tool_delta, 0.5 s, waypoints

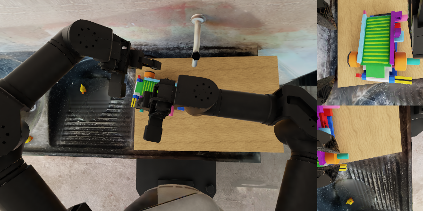R -128 752 81, -41 91 -3, -90 -39 19, 23. L -107 734 243, 28 95 11, -94 25 21, 92. Camera 890, -9 99 12, 100 9 0

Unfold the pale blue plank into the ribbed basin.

R502506475500500500501 L506502502499502500499
